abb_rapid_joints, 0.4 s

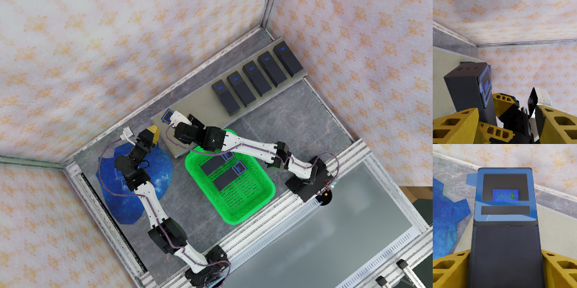R joints 35 131 134 -55 16 14, 505 -16 198, 64 11 -76, 23 -97 5, 55. L joints -4 132 104 28 67 -87, 555 75 244, 26 -96 -2, -4 -3 100, 52. Camera 241 35 1424, 10 -9 -99, -66 -75 0
T_ROB_R: MoveAbsJ [34.7,131.0,133.7,-54.8,15.9,13.8], vmax, fine, tool0;
T_ROB_R: g_MoveTo 55.0;
T_ROB_L: MoveAbsJ [-4.1,132.1,103.9,27.9,67.2,-86.7], vmax, fine, tool0;
T_ROB_L: g_MoveTo 52.2;

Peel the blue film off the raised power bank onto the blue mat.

T_ROB_R: MoveAbsJ [34.1,130.1,133.1,-54.3,13.0,13.0], vmax, fine, tool0;
T_ROB_R: g_MoveTo 13.7;
T_ROB_L: MoveAbsJ [-5.0,134.3,104.3,25.5,66.4,-87.2], vmax, fine, tool0;
T_ROB_L: g_MoveTo 51.7;
